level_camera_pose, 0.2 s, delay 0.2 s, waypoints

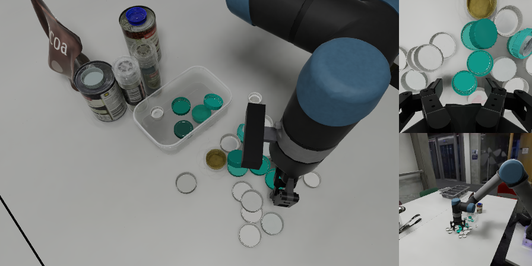R 137 517 177, 0 100 -1, 15 1 99, 63. Camera 547, -1 89 46, 100 1 0
R534629294500600499515501599063

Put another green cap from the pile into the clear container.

R535631295501600500514500599022
